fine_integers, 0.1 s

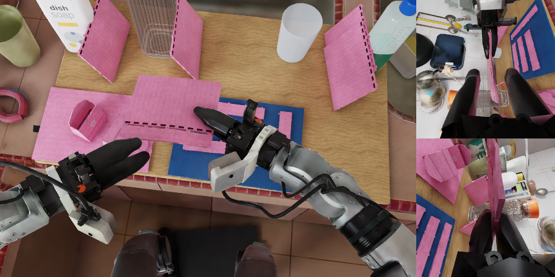R 316 -57 150, 62 77 -12, 27 -7 96, 3. L 257 42 176, 47 -86 -18, -26 6 -96, 34. Camera 91 -47 698, 32 -3 -95, -9 -100 0
31628,-5664,15035,9756,19320,18766,258,25709,4167,17606,-7762,21386,-18796,3362

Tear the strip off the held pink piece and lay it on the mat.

31612,-5678,15015,9769,19304,18775,0,26736,1861,16985,-7942,21156,-19123,3429
